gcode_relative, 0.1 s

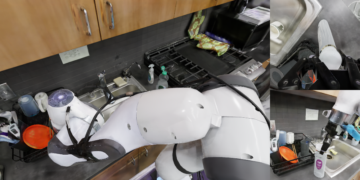R 330 360 317, 19 16 -97, -65 76 0, 49. Camera -93 278 972, 58 -37 -72, -54 -84 0

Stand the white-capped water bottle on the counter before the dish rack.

G91 G1 X0.0 Y-0.1 Z0.8 A0.0 B0.0 C0.0 S88.4
